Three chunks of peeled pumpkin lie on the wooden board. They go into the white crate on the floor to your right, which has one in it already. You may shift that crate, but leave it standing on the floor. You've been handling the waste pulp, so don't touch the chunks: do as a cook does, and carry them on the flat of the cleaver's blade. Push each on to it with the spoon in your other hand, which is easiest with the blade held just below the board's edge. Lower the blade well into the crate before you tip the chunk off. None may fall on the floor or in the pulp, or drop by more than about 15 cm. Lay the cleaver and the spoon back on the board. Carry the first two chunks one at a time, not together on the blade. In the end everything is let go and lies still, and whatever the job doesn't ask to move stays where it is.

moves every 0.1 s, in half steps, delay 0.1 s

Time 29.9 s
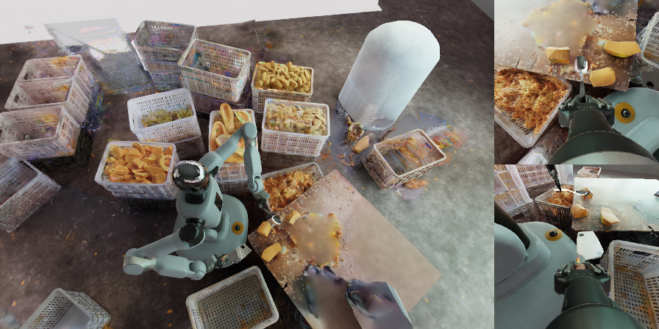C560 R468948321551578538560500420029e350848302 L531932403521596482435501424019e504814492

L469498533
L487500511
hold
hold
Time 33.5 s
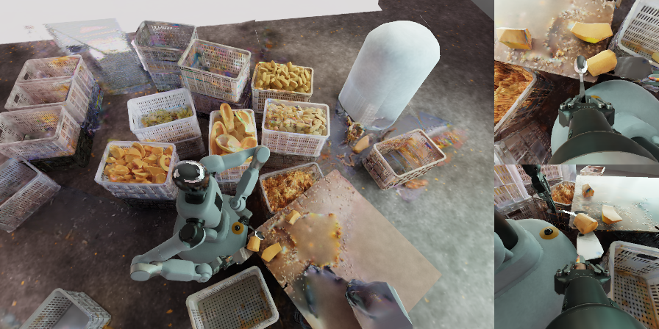C560 R475956320549577540563500422029e356859294 L501946376519597484436500423019e526832458

R523500464500492500490 L480502454
R516498477 L480502454
R509498491 L480502454e506538452
L478500454e504540454
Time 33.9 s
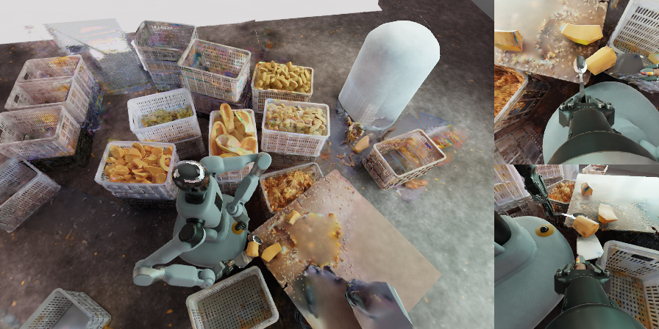C560 R478956314547578541566500425029e360861289 L497946367519597484436500423019e528836447

L476500454
L478502454
L480502454500500498490
L490500471
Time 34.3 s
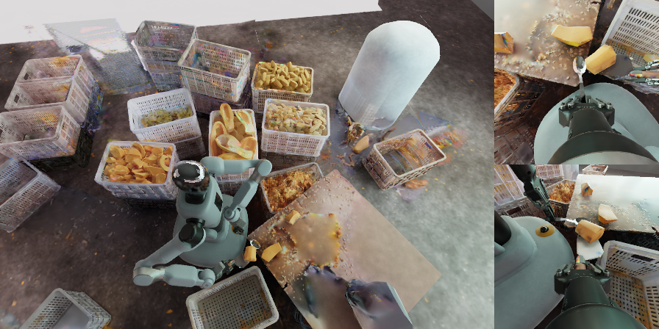C560 R479956314547578541566500425029e360861289 L492946359519597484436500423019e529842439

L497500488
L504502498e498508504
L504502498
L504500500
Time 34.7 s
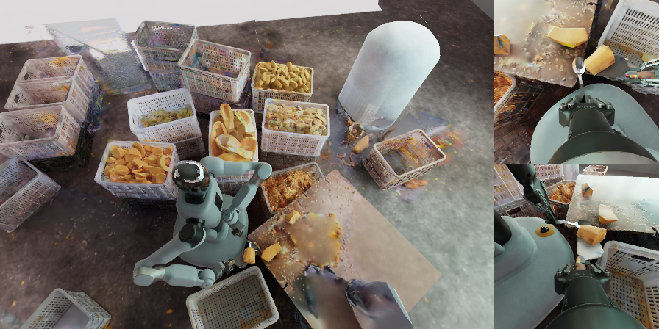C560 R479956314547578542566500425029e360861289 L490946356519597484435500424019e529844435

L506500501
L504500500
hold
hold
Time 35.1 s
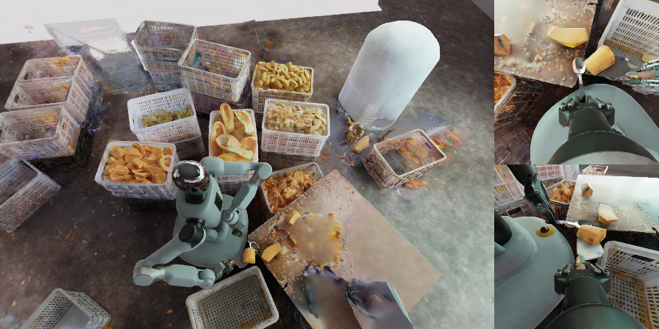C560 R479956314547578542566500425029e359861290 L491946356519597484436500424019e529843436

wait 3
R487480487509502491490 L510482519498498498490
R474462472516502481490 L519464536
R466468431513508485490 L519442536498500498490
R468474409511512489490 L516428527
R485488390503514494490 L539442515498504498490
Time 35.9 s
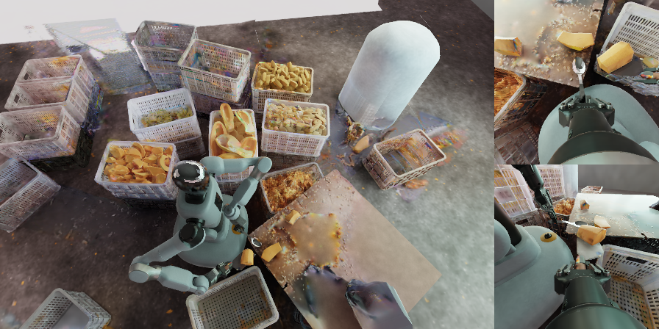C560 R475948308556566549565501424029e356857293 L494939362520597484437500423019e528838444

R498500383498516500490 L566460508498506498490
R508502382498516500490 L584482505498506500490
R510500384498514500490 L594492502498504498490
R508502382498514500490 L596498504500504498490
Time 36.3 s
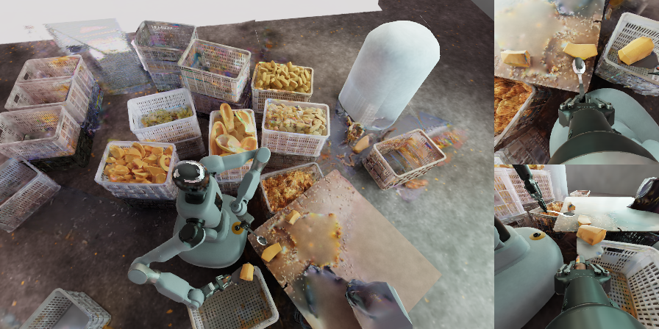C560 R475947287562565544557501418029e357857291 L507932364519596481433499426019e527829455

R510500382498516500490 L594500504500504500490
R510500382498516500490 L596500504500504498490
R510498382498516500490 L596502506500504498490
R512506383498516502490 L594502506502504500490
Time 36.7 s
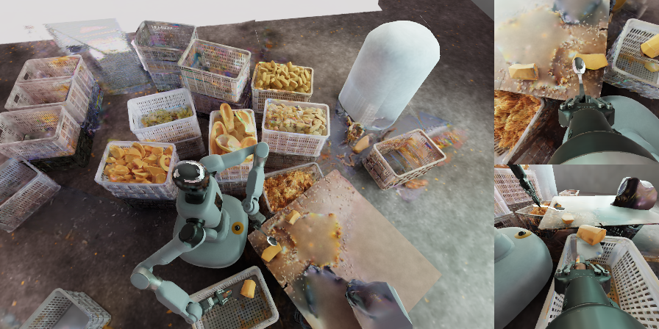C560 R477947266566565538549501413029e361859286 L525932364519596480429499429019e525826461

R514512385498514502490 L594502506502504500490
R519540401497512506490 L590500504500504498490
R523566420495512510490 L582498505e501464488
R522590458495508514490 L548498502e502452480
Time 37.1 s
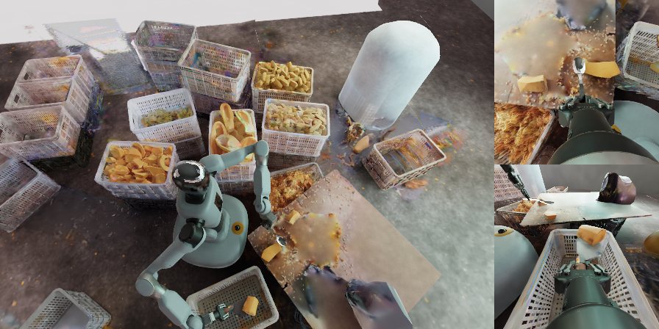C560 R480952246567567531541500409029e369863278 L542932364518596480426499432019e524824462

R523600484493504513490 L522498504
R524606504495500514490 L500502504
R525604508495500516490 Le500464482
R527604508495502516490 Le500456476
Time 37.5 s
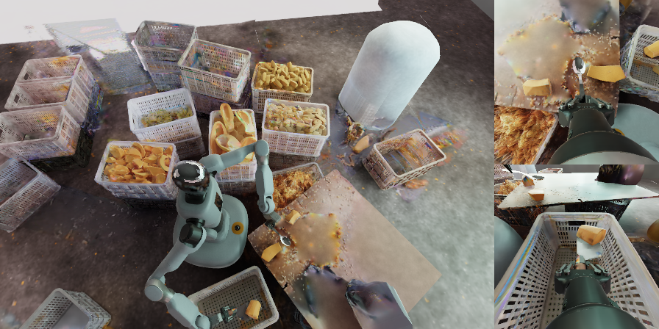C560 R484973243561575526539500408029e378870273 L546932364518596480427499432019e524818460

R529602509495502514490e556556499
R525598508492500517490
R525592508490500521490 Le498464478
R524572506487500529490 Le498454474
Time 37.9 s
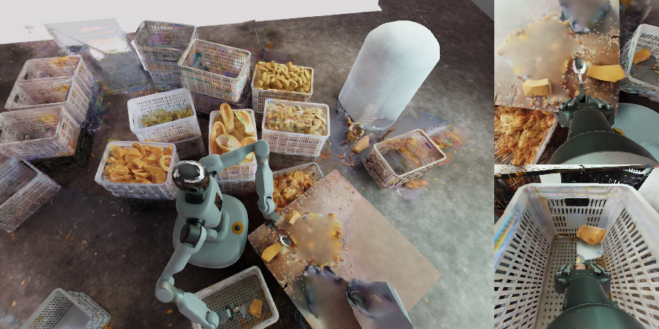C560 R488993244551584522539500408029e389879272 L546932365518596480427500432019e524814458

R520554504487502533490
R520538502485500533490
R518532500483498533490
R489510489488498523490 Le496464476
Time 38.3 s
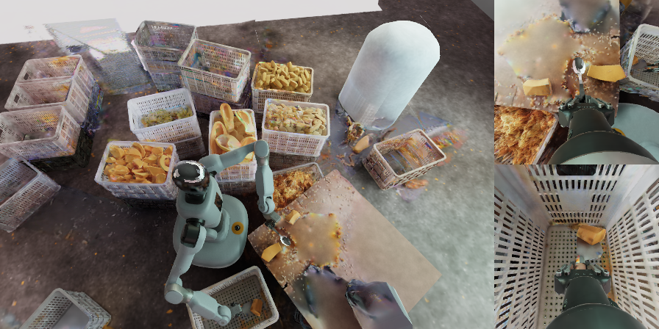C560 R489999245528595513538501408029e398883269 L546932365519596480427500432019e524810455

R462488477493498513490 Le496462474
R433482464493500511490 L504500502
R427484466495502510490
R427482466495502510490
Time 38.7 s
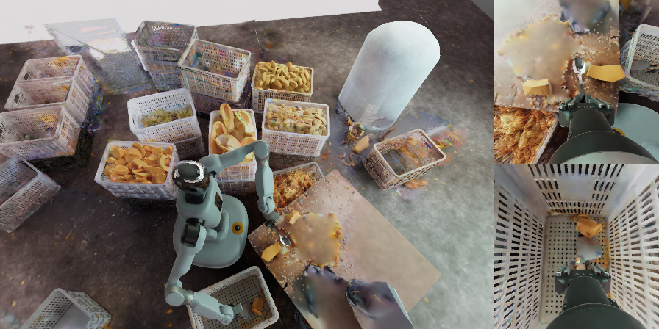C560 R482999242519598508539500408029e399880266 L546932365519596480427500432019e524806452

R427480464495500510490 Le497476484
R429480466495500510490 Le496474482
R430482468495500510490 L504498502
R458490480497500506490
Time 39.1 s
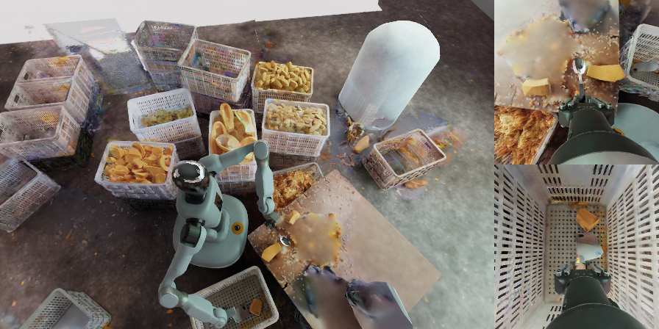C560 R469999236514599506539500408029e393873264 L546932365518596480427500432019e523804451

R481496490
R492500495
R495500494
R495500494
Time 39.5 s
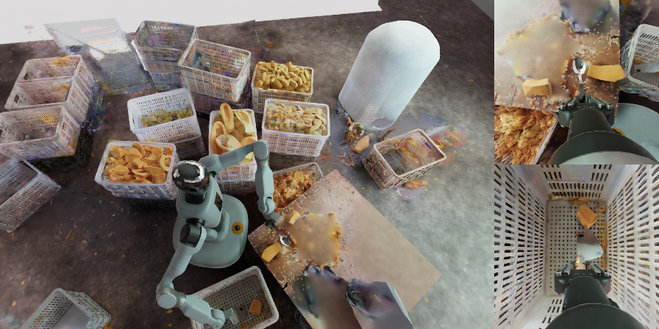C560 R466999235512599506540500408029e391870264 L546932365519596480427500432019e523803450

R495500494
R494500496
R496502498
R498502498
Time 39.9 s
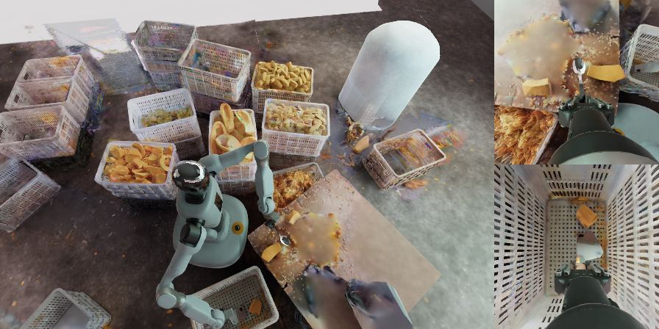C560 R466999234512599505539500408029e391870264 L546932365519596480427500432019e523803450

hold
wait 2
R502464500500500498490
R504428500500500496490
R516394501503498488490
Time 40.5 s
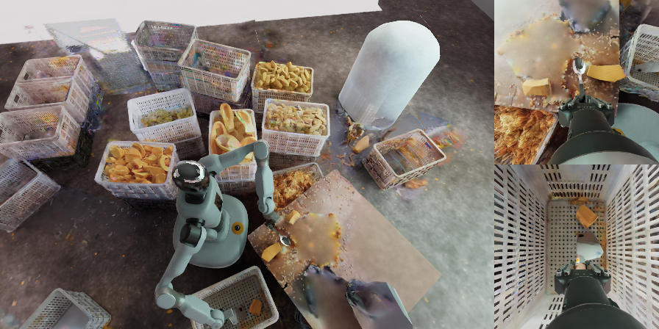C560 R465995234512599505539500408029e389868263 L546932365518596480427500432019e523803450

R521382508507498485490
R529380517510498477490
R538384521510498473490
R532398549510498473490
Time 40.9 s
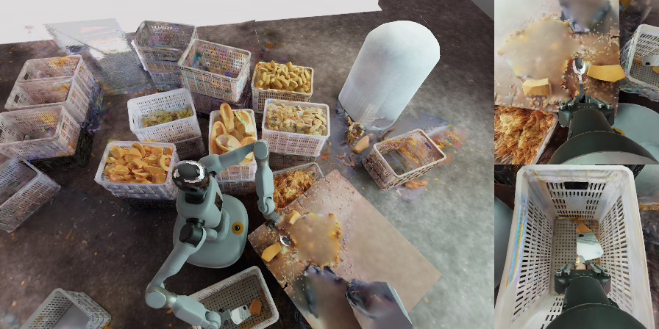C560 R471972236525596511540500408029e380858265 L546932365518596480427500432019e523803450

R528406571510494473490
R518426598512490477490
R511440605510488481490
R506446617512486483490e454486544
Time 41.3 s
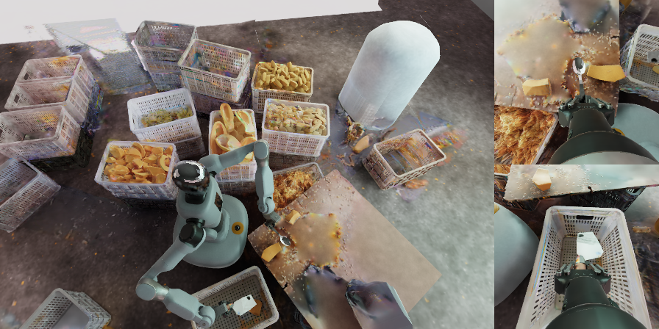C560 R476955251540589520544500410029e369856274 L546932365518596480427500432019e523803450

R506446619512486483490e458484545
R506448617510486483490
R508448617510488483490
R522470612509490487490
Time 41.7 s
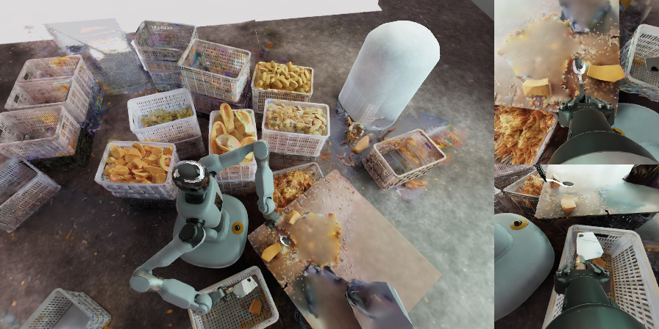C560 R477945274548583530552501415029e362855282 L546932365518596480427500432019e523803450

R537494608507490489490
R547522584505494492490
R551538565504498494490
R533526535
